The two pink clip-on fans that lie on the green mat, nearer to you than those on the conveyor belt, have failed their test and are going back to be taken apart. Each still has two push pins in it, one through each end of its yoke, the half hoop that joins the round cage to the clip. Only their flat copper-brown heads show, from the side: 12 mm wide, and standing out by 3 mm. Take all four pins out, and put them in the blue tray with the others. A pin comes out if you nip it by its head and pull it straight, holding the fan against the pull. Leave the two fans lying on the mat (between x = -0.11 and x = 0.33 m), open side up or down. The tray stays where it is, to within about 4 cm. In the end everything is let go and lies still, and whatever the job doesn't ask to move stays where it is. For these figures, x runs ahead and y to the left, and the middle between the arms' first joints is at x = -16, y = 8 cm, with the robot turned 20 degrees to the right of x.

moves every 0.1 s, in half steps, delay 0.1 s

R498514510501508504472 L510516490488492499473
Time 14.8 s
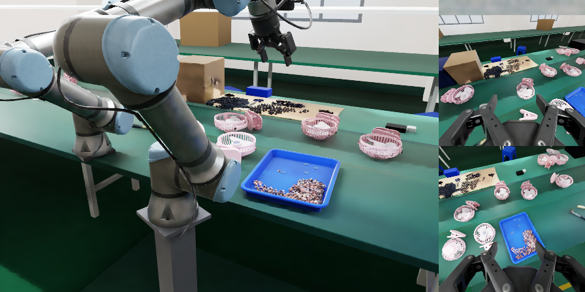C523 R547545512534588532568500427087 L454545623565555553564499423088

R496530520502514511472 L523530480474486498473
R492560537501524516473 L545560463458476497473
R490580549502528519490 L557578453454472496487
R486600565502536521500 L573600438445462499500
R487608569502538521500 L575604434443458500500
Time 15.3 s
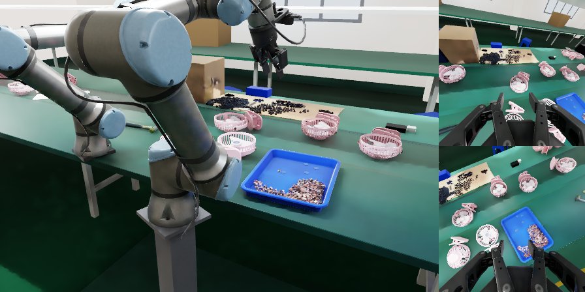C523 R545558520529592527553509415060 L464559614557569545576476440060

R487614573499542522500 L580608431438448501500
R487614571499544524500 L578608433438444503500
R485614572499548524500 L578608433439438507500
R485614572499548524500 L578608433441436510500
R483612570497550524500 L578608431444430513500
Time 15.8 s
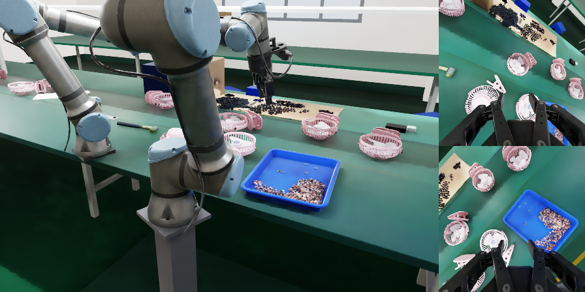C523 R542584537520596518517515403060 L482584598537589527593463497060

R485608568495550523500 L578606431446428515500
R487598563493550521500 L571600435451428520500
R488592557492548519500 L566592440454430523500
R490576549492546517500 L558580449462432525500
R490568545493544515500 L551570454466434525500
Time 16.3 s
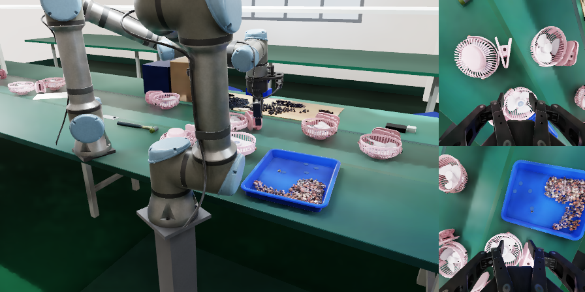C523 R539605550509599508480510403060 L496604585515599507583484554060

R492552537493540513500 L541556462474440527500
R493546531493536513500 L534548466476446526500
R495530522494530509500 L525534477483456523500
R497524516494526509500 L518526483486462519500
R498512508495516503500 L509512494493478513500
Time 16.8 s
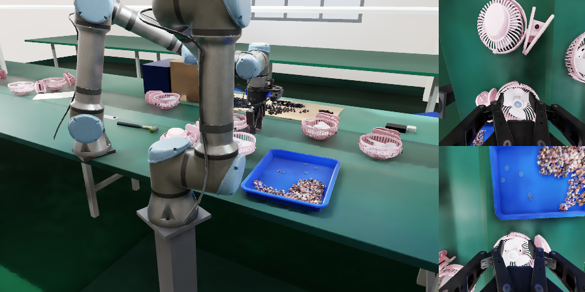C523 R537616557501600501450501413060 L504616577495599488549513586060

R499506504498506502500 L505506497497492505500
hold
hold
hold
hold
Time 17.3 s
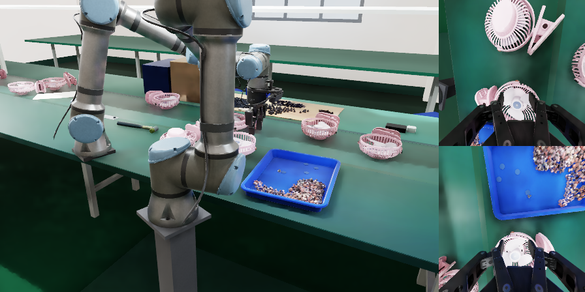C523 R537617557500600500448500415060 L505617577493599487546515588060

R515516499500500500461 L506510493500500500461
R527532498500498500461 L511520488500498500461
R533562497500498500462 L514534484500496500462
R528578496500496500479 L513544486500496500476
R515580497500498502495 L506546489500498500491
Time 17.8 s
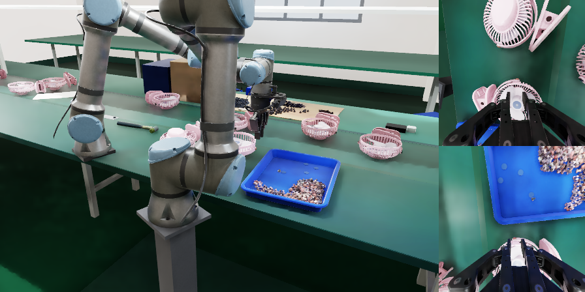C523 R541624557500600500449500414023 L507621575493599487544515588026

R506568499 L503542495
R500548500 L498530498
R500536500 L498522500
R500518500 L498512500
R500510500 L498506500
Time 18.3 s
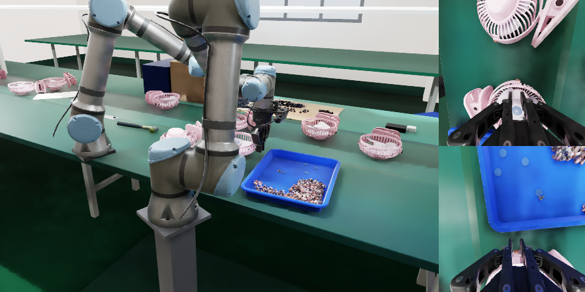C523 R543636557499600500449500414021 L508628574493599487544515589022

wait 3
R495502503
R489502504
R484500507
R484500507
R488498508
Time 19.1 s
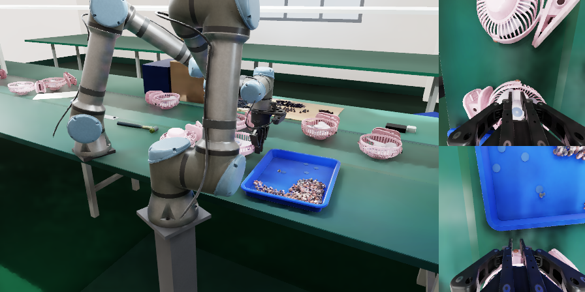C523 R541637558499600500449499414021 L507629574493599487544515589022

R493498505
R495498503500500498492
R498498502500500498492
R498498502500500498479
R498498502500500500486
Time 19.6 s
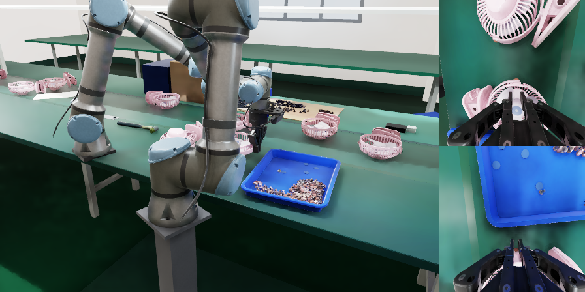C523 R540637558500600500449500414013 L507629574493599487544515589022

R498498502500500500487
R498498502500500500489
R500498502500500500489
R500498502500500500489
hold
R505500497 L496500501
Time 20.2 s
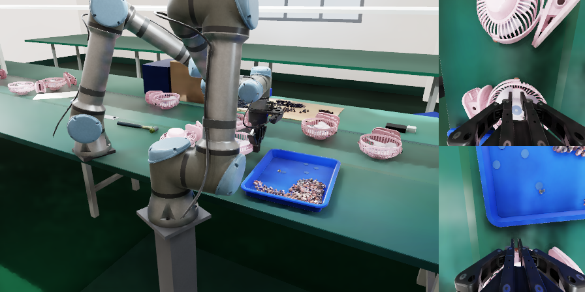C523 R539637558500600500449500414011 L507629574493599487544515589022

R509500496 L491500504
R516500493 L491500506
R518500492 L493498505
R519502490 L497498503
R519504488 L498500502
R516488491 L500486500
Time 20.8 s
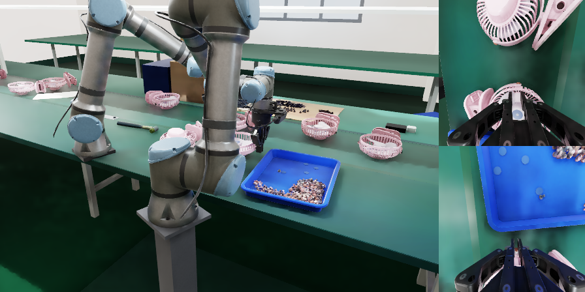C523 R543637557500600500449500414011 L506629575493599487544515589022

R514470493500498500490 L500470500500498500500
R504442499 L486462507
R500428500500496500490 L470468514500496500500
R477436513500496500490 L455490521500496500500
R459454522500494500490 L450508524500494500500
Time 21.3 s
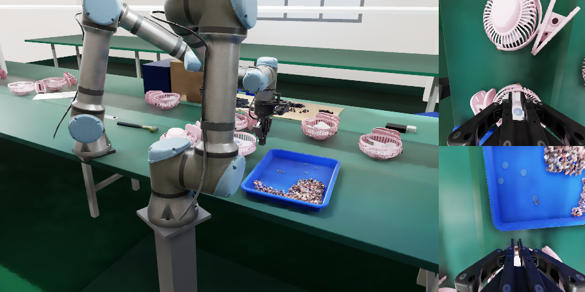C523 R544625556500600500451500413011 L501623577493599486542515589022

R440482530500494500490 L463538519
R440496530 L479554512502494500500
R454518523500496500490 L493562503
R470530514500496500490 L496556501502494502500
R489534506 L500542500
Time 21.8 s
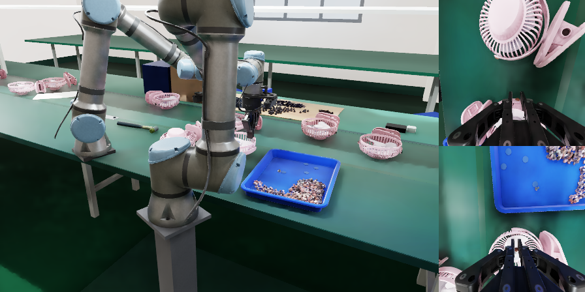C523 R532625562500600500454500411011 L496633579494599487539515591022

R496532501500496500490 L500532500
R500518498 L498516500
R500510498 L498508500
hold
hold
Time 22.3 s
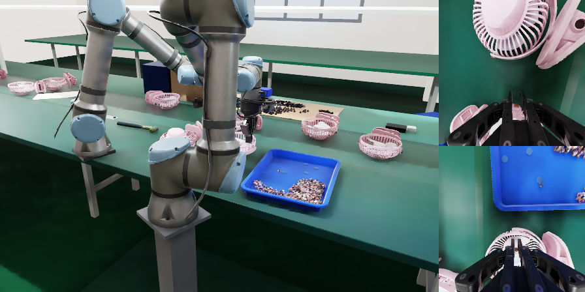C523 R532629563500600500456500410011 L496637580493599487538515591022

hold
L506502499
L513502497
L515502495
L514500493
L511500494
L509500496
L505502497498498500492
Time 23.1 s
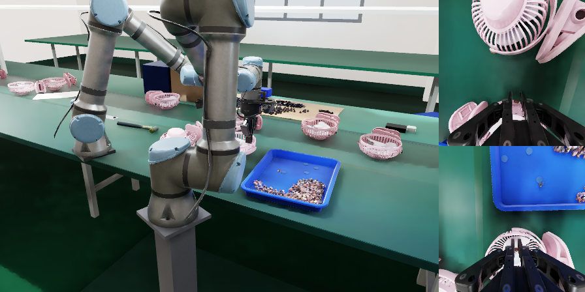C523 R532629563500600500456500410011 L499637579493599487538515591022

L505500497498498500492
L505500497500500500479
L502502498500500500486
L502502498500500500487
L500500498500500500490
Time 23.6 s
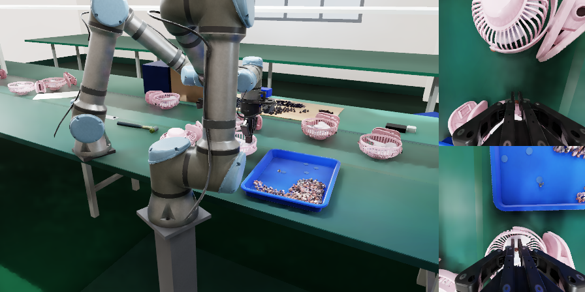C523 R532629563500600500456500410011 L500637578494599487537515592011

L500500500500500500490
L500500500500500500490
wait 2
R505500497 L495500503
R509500494 L491500504
R511500494 L484500507
R509500498 L484498509
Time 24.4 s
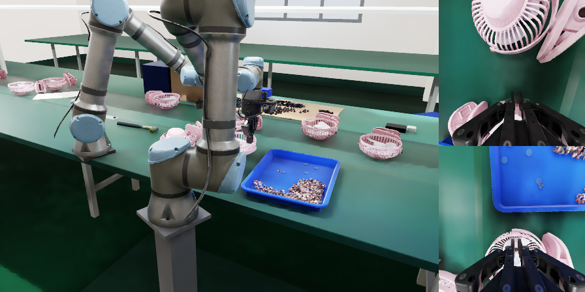C523 R533629562500600500456500410011 L499638578493599486537515592011

R504500499 L481498510
L479500510
R500482502 L482482508
R500466502 L486462507
R503448495 L495430503
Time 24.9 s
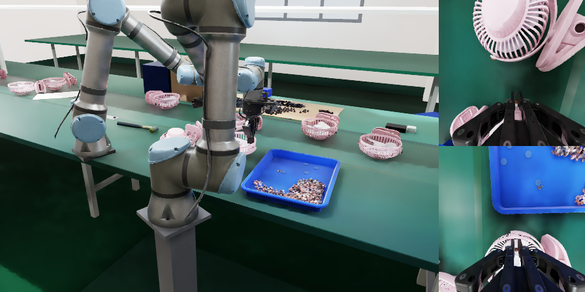C523 R533627561500600500456500410011 L494635580493599486537515592011

R505444485 L502412502
R516452454 L531414488
R523462429 L555430473
R534480399 L596458453502500498490
R536490389 L617478441504500499490
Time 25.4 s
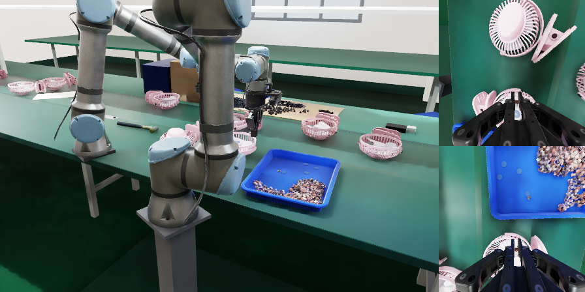C523 R537618549500600500456500410011 L503618576494599487537515592011

R540498380 L633496434506500499490
R540498380 L633500434507500497490
R539506384 L633506434507500497490
R536512391 L633506434507500497490
R531522404 L623518440507500497490
